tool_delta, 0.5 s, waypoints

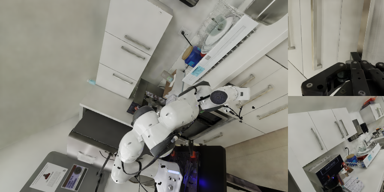R 79 660 729, 28 74 62, 27 -68 69, 0. Camera 544, -31 16 94, 45 89 0

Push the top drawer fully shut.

R498508533501499507500
